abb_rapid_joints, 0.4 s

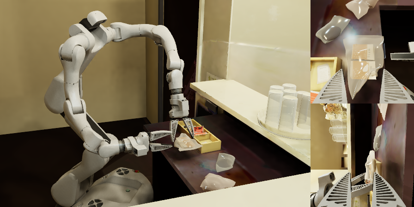R joints -55 -2 38 -82 55 -73 41, 519 -201 115, 79 62 0, 0 0 -100, 63. L joints -46 8 123 -74 -119 38 12, 563 -100 82, 24 -29 -92, -76 -65 0, 108. Camera 973 -1670 870, -32 88 -34, 94 34 0
T_ROB_R: MoveAbsJ [-55.5,-1.6,37.8,-82.5,55.0,-72.9,40.9], vmax, fine, tool0;
T_ROB_R: g_MoveTo 63.1;
T_ROB_L: MoveAbsJ [-45.9,8.0,123.1,-74.2,-118.6,37.5,11.6], vmax, fine, tool0;
T_ROB_L: g_MoveTo 107.9;

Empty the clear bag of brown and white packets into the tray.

T_ROB_R: MoveAbsJ [-57.2,-4.2,34.7,-81.7,61.5,-70.3,37.7], vmax, fine, tool0;
T_ROB_R: g_MoveTo 65.2;
T_ROB_L: MoveAbsJ [-47.5,10.0,119.9,-76.7,-117.8,40.4,12.8], vmax, fine, tool0;
T_ROB_L: g_MoveTo 101.0;
